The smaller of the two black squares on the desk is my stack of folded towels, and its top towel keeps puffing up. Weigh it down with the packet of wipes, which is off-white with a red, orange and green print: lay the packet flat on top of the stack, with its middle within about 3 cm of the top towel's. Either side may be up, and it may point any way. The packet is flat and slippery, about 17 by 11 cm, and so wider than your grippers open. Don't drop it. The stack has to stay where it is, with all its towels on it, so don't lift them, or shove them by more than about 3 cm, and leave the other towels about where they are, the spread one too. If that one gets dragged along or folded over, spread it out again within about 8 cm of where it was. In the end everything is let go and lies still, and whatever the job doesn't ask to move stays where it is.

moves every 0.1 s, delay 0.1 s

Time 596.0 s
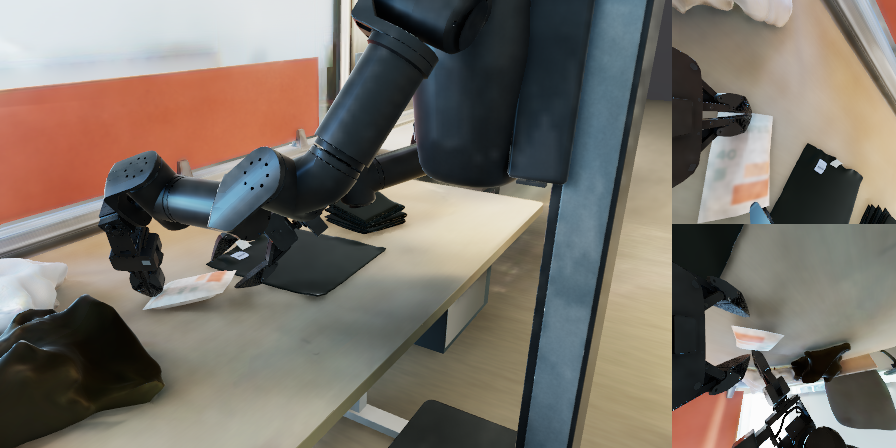C520 R440623507426556463444418487072e566562563 L408633506497585552600501504000e484556437

R496501497 L505506497
R497501497 L505506497
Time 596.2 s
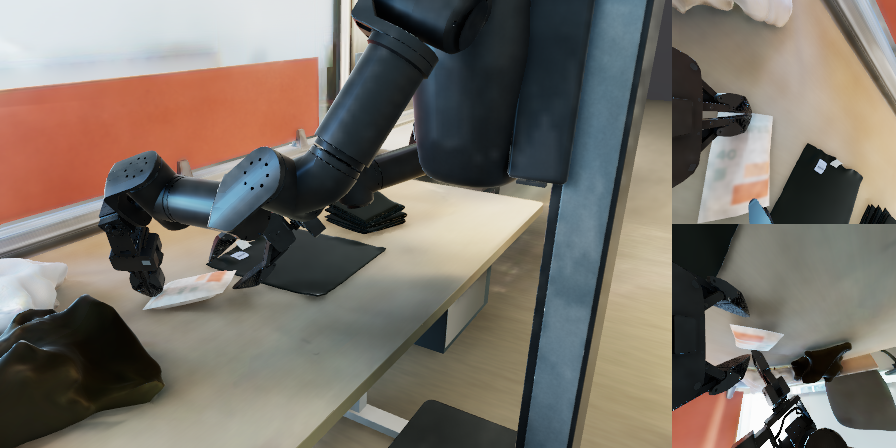C520 R439623506426556463444418487072e565562562 L408633506497585552600501504000e484556437

R497501497e492495504 L505506497
R496501497e491494505 L505506497
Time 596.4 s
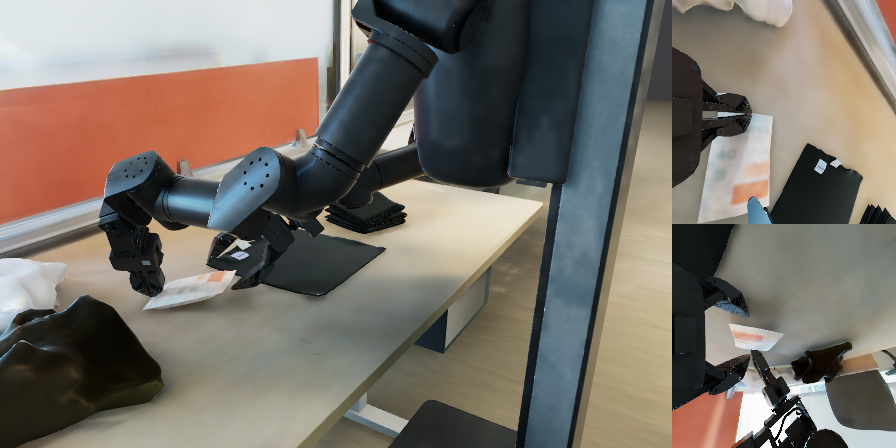C520 R438623506426556463444418487072e564561562 L408633506497585552600501504000e484556437

R496501498 L505506497
R496501498 L505506497
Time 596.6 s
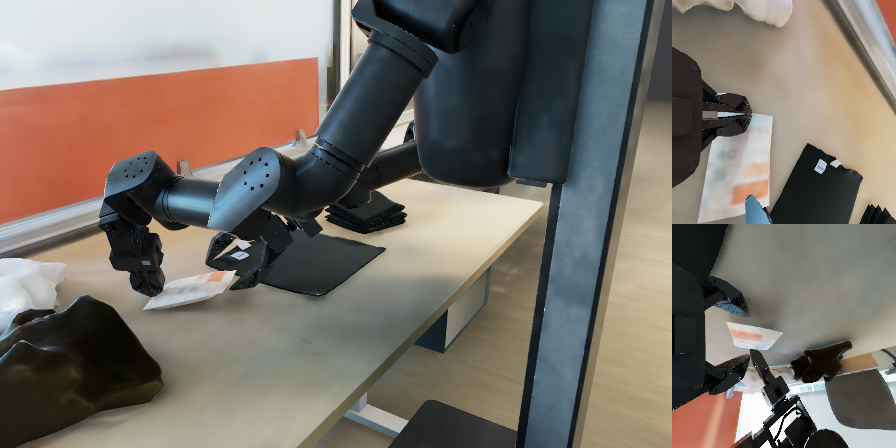C520 R438623505426556463444418487072e562560563 L408633506497585552600501504000e484556437

R496500497 L505506497
R496501498 L505506497
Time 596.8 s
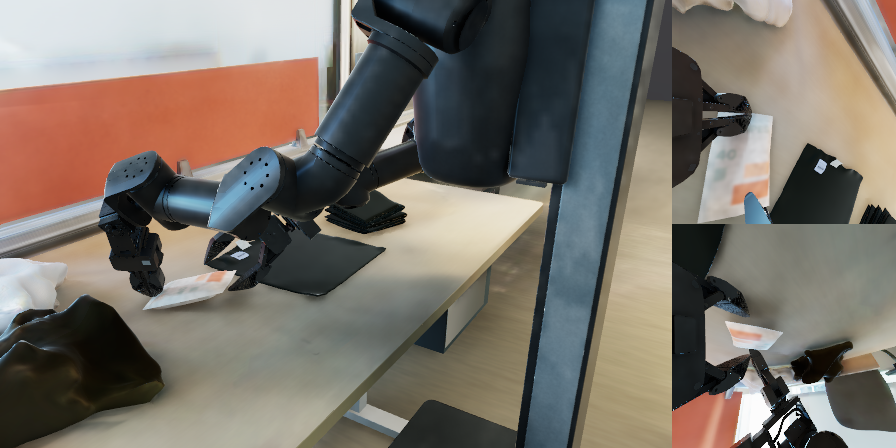C520 R437623505426556463444418487072e561560562 L408633506497585552600501504000e484556437

R496501497 L505506497
R496501497 L505506497
